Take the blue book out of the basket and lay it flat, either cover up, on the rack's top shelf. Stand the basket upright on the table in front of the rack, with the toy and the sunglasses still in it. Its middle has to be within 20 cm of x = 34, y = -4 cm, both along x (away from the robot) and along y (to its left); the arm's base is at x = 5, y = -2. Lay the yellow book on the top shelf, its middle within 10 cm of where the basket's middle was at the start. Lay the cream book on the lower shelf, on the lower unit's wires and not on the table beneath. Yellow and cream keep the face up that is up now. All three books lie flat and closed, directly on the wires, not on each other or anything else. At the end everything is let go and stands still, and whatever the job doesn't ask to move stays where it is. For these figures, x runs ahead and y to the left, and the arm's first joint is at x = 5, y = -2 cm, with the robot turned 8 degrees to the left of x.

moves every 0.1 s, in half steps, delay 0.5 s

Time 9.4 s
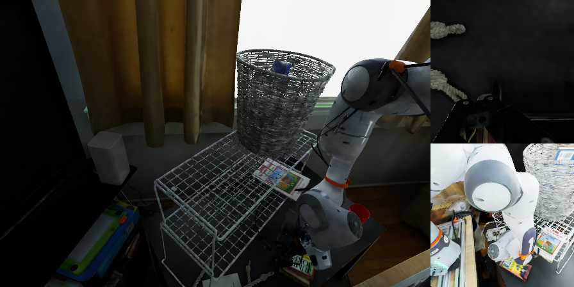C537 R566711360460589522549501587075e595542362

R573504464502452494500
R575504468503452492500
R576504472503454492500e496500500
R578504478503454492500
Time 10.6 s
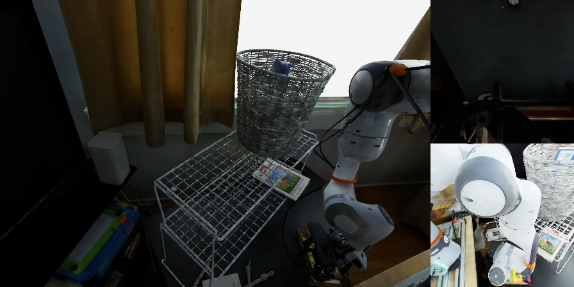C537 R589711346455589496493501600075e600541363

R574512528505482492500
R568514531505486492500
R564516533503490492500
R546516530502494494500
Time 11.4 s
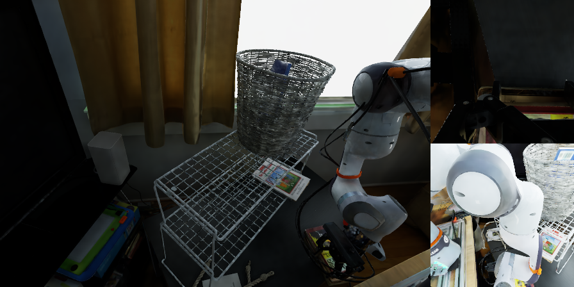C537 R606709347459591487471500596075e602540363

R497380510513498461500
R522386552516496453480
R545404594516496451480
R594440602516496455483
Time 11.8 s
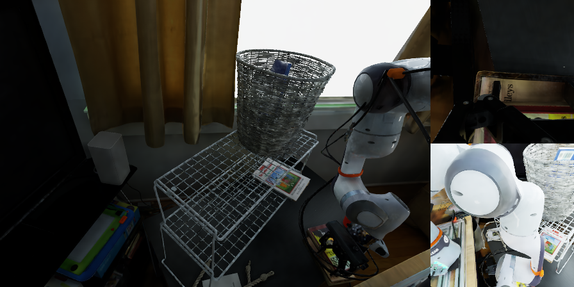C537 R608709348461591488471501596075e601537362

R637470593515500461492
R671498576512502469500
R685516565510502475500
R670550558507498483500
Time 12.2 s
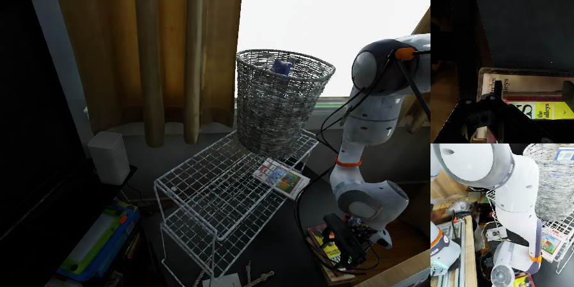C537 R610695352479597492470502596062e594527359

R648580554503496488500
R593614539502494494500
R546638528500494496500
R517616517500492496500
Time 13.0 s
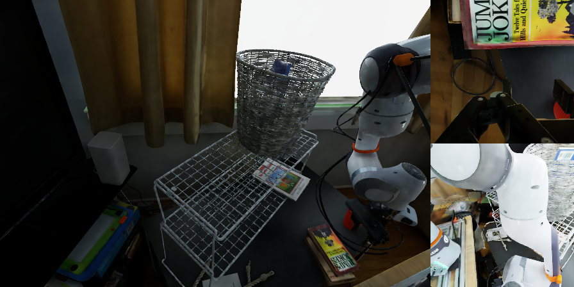C537 R646698368497600500474499596054e601532361

R506514525504498494500
R507512517502498494500
R508512505500496494500
R508508499
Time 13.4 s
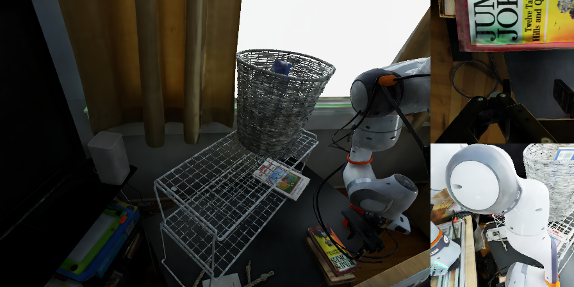C537 R645707367497600498471501596054e601541363

R506504496
R506500498
R504496500
R502496500
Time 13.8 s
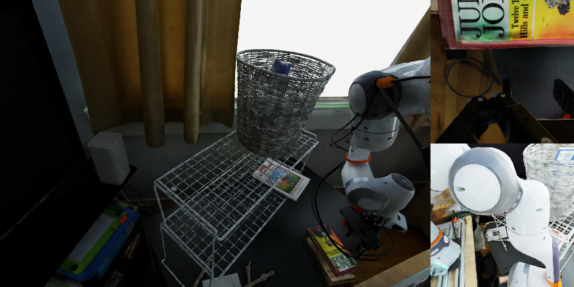C537 R645708370498600500471500596054e601543363

R500496500
R498496500
R496496500
R496496500
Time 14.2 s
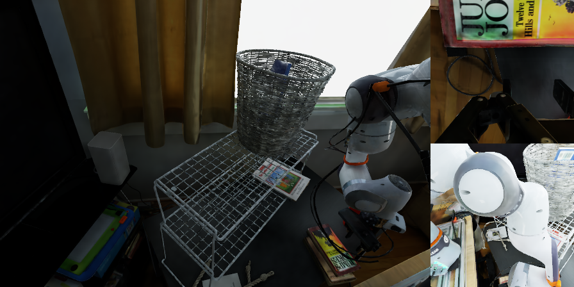C537 R646709370500600499470501595054e600544363

R496496500
R496496500
R496496500
R496496500
R496496500
R496496500
R496496500
R496496500
R496498500
R496498498
R496498496
R498498496
R498500498
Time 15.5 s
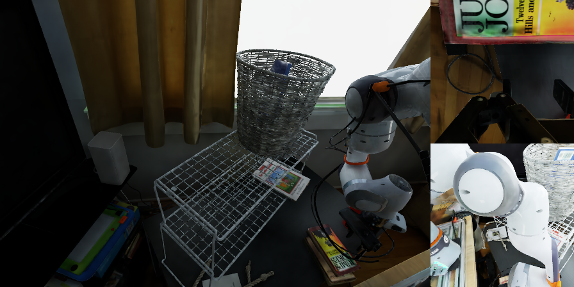C537 R646709370500600500470501595054e600544363

hold
hold
hold
R481502490500506500505
R466502479500510500505
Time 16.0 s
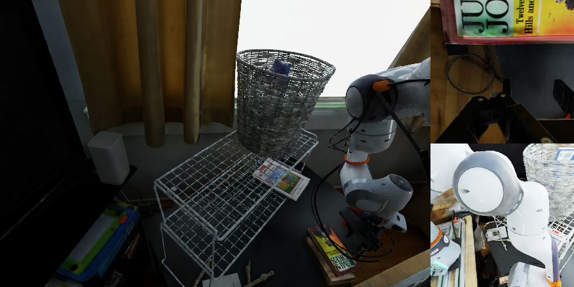C537 R646708370500600499470501595054e600544363

R446500474500510502500
R438498473500504502500
R432496477498502504500
R429494478498500506500
R427494480497500508500
R427494478497500510500
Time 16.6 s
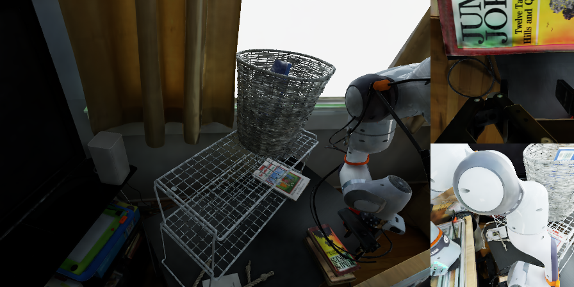C537 R642709368499600500474500597059e599543363

R426494478495500512500
R426494478495502514500
R426494478495502516500
R424494478495502516500
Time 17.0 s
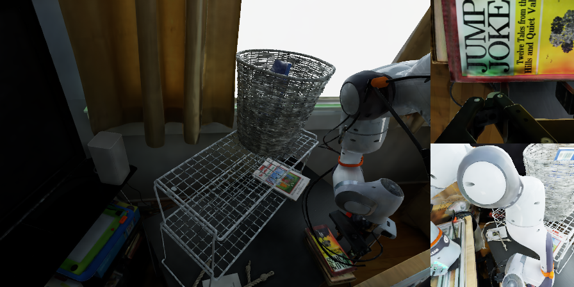C537 R631709365495600499475500597059e595542362

R426496478495504518500
R424496476495504518500
R427496478493504515500
R431496479493504515500
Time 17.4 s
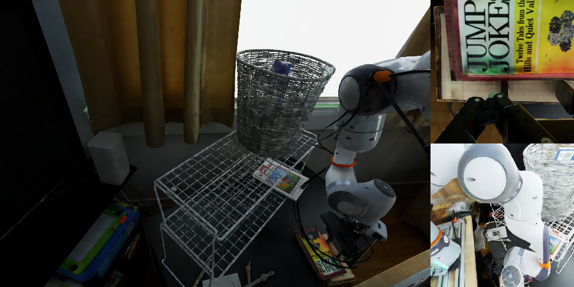C537 R619708362489599497473500596059e593540362

R441496481493504513500
R451498484493504513500
R469498488493504509500
R485498491495504508500e500498500
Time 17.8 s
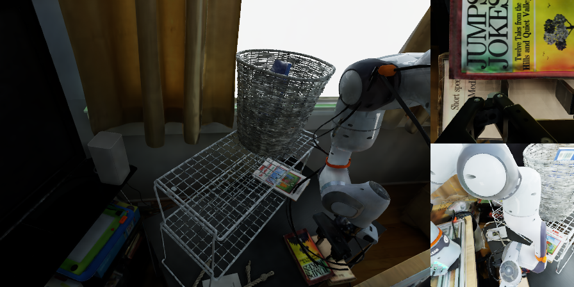C537 R608708358481598496473499596059e592538361

R506464498493502511500
R524430502492502519500
R559424517498490528500
R586430527505480537500
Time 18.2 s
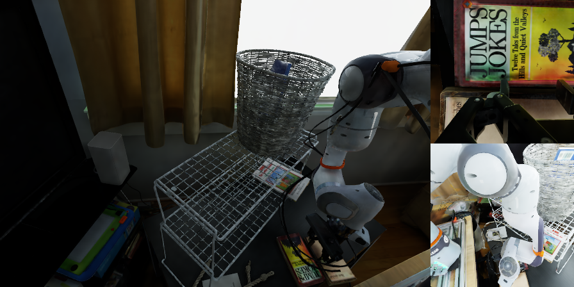C537 R599708356475597494473499596059e591536361

R610450533511470541500
R618474529513462541500
R616492525515456539500
R608506529517454537500
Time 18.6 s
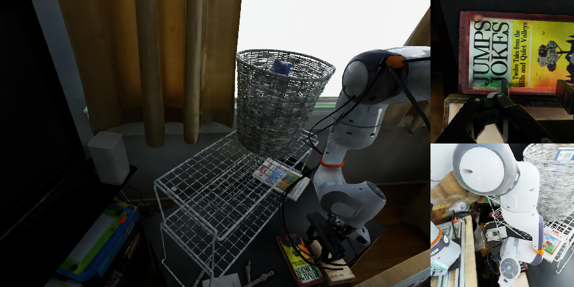C537 R599703356468594491470498595059e596533361

R600520528517454535500
R596532524515454533500
R591540513516454531500
R590544505518454529500
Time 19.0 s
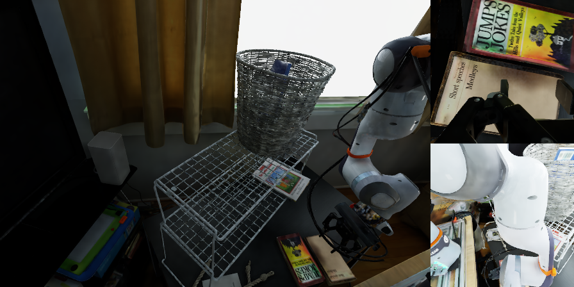C537 R614694361450586491456483588059e610528360

R585548493524454532500
R580548480527454534500
R569552463533454535500
R560554449537454535500
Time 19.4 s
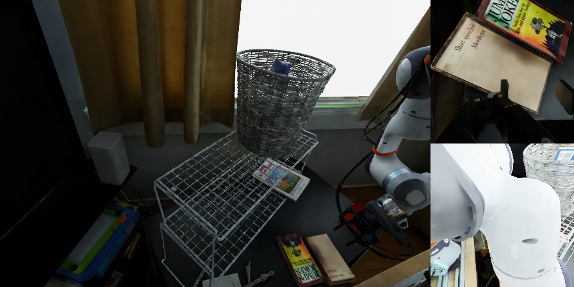C537 R627692366436576489444464574059e624532359

R542556431541458535500
R526558422545460538500e588594451
R511558413547462538500e587594443
R505556410549464538500
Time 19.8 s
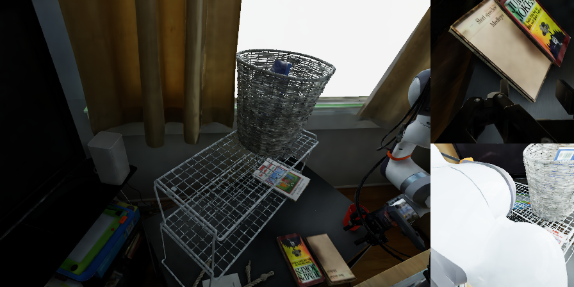C537 R636693366427566486438443554059e636541357

R497564411547468536500
R489572415543472534500
R477584436528478522500
R470592453515484513500
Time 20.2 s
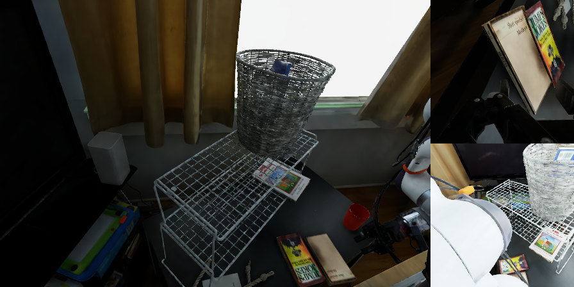C537 R640697357418555487443422525059e647550351

R476574472506486506500e506580472
R487556481500488502500e502558480
R501540486498490500500
R513532487496494498500
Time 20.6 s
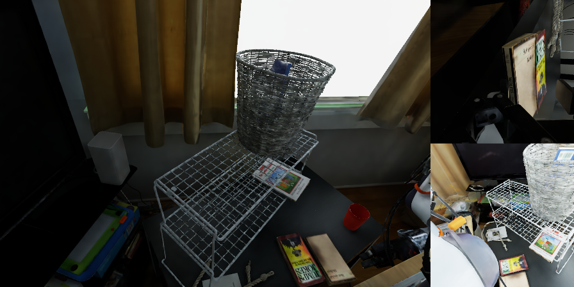C537 R638703346411544489456410498059e656560345

R515528483496494498500
R512528481494496498500
R505526482494498498500
R501522488494498498500
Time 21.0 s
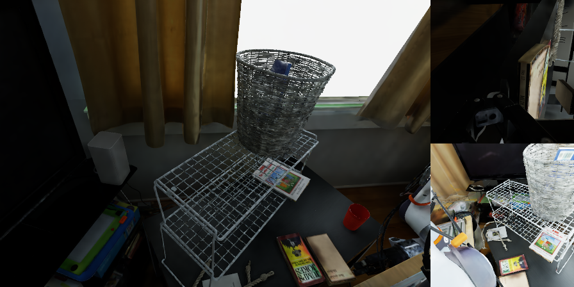C537 R634708344410541488460409493059e657567342

R498514494
R500506502
R502500504
R502496504
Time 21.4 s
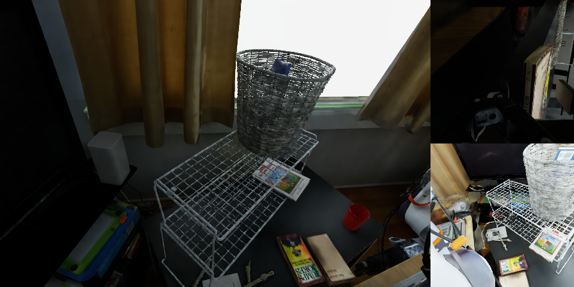C537 R636710343410541486459409492059e658569341

R502496500
R498494498
R498494496
R498494496
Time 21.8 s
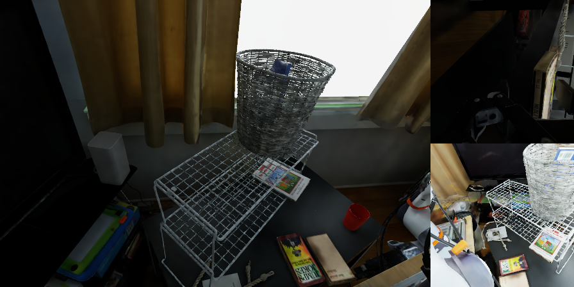C537 R635713342410542485459409493059e658571340

R498494496
R498494496
R498494496
R500494496
R500494496
R502496498
R502496498
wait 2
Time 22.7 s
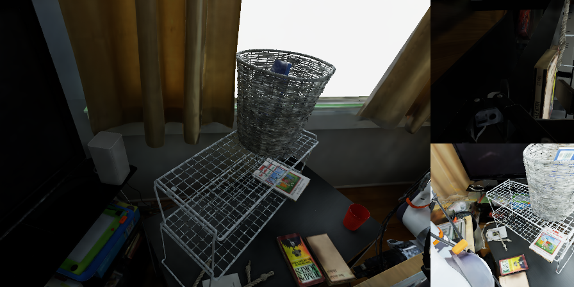C537 R635713342410542485459409493059e658571340

hold
hold
hold
R484502501
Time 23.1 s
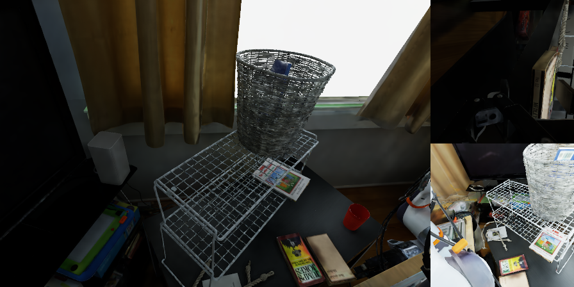C537 R635712342411542484458409494059e658570340

R470502500
R458502499
R452500502
R450498504
R451498506504506500500e504484502
R453496506504506500500e506484500
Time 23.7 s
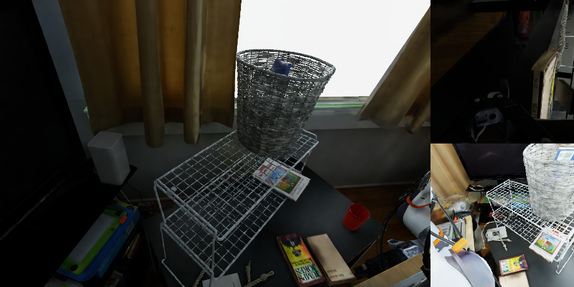C537 R635712341411542484458409494059e657570341

R455496506504506502500
R469492508506506502460
R483492511506506502460
R493486511506506500460
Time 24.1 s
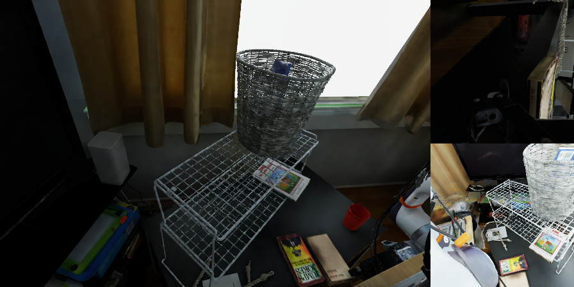C537 R628713340411542482458409494059e656569343

R499482514506506500460
R499472516504506502462
R499466516504506500467
R508444529504506500471
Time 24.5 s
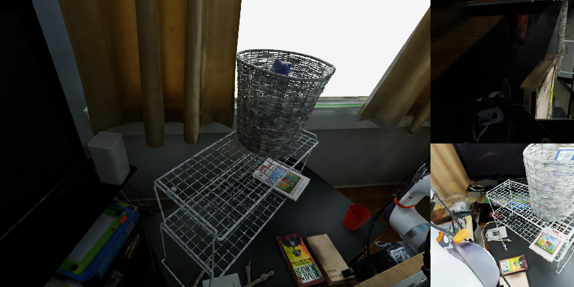C537 R623712339411542482458409494047e655567344

R519422542504506500475
R549416564505500508479
R574412578504494520482
R572404580505486539482e535528465
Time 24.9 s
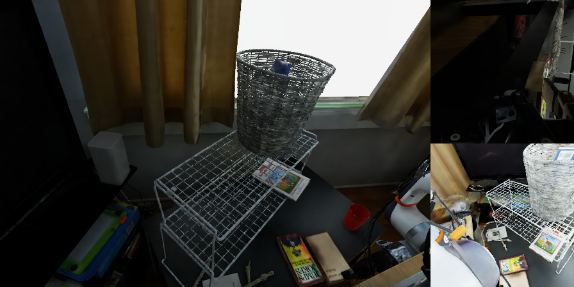C537 R622708338411541482460409494025e656563344

R564410577506484551482
R517404566507488559490
R474400554507492565490
R437396541507494565490
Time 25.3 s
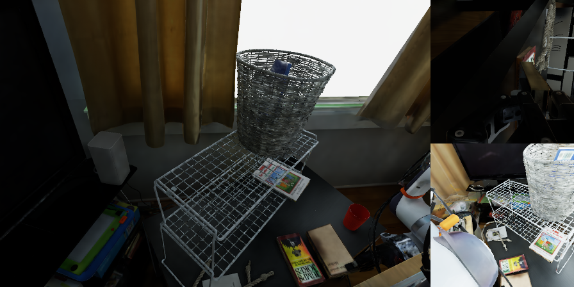C537 R626697344410539482462408491017e657557344

R421392536507494565490
R409390533505494559490
R403386530504496552490
R388396519501502538490
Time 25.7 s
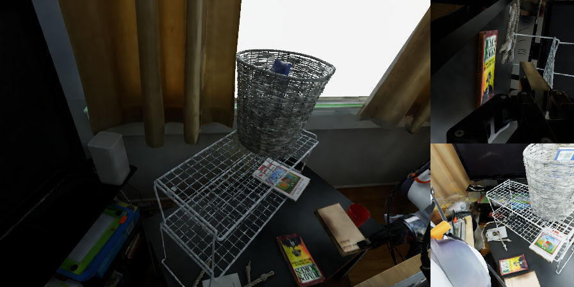C537 R630679355404516476487402485017e660558342

R371404508494506526490
R352420496487512507490
R340436489481514490490
R335450481476516474490
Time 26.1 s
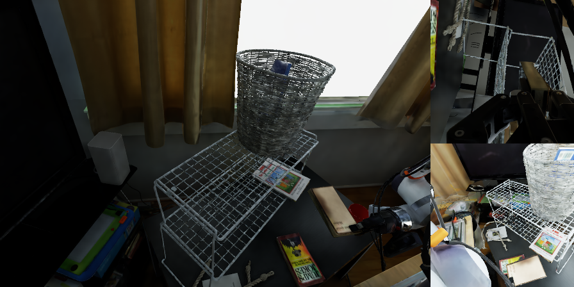C537 R616663360404489473516403483017e659560342

R333458477471518466490
R338468473471518462490
R344476474473516462490
R369488478480512470490
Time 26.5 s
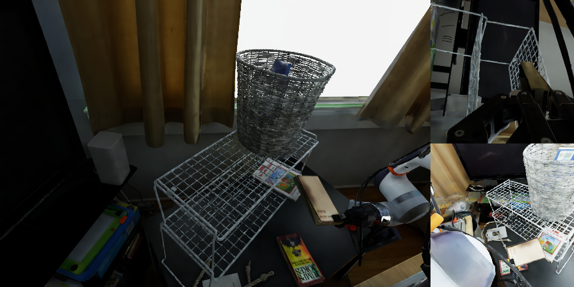C537 R595655360405480475524404487017e655554346

R391498485485510481490e465460513
R410512495491508489490e475496512
R419524506496508496490
R433532513498510498490
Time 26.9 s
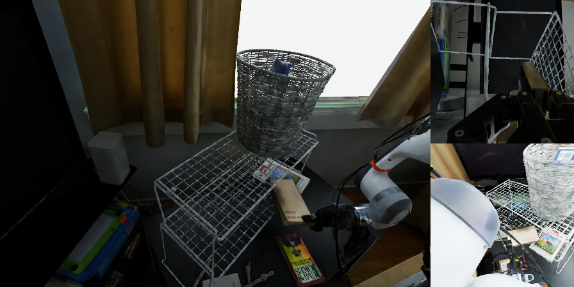C537 R568653355402493484507400498017e648541351

R440542517500510502490
R454546520502510504490
R464548527504510504490
R477538536504510504490
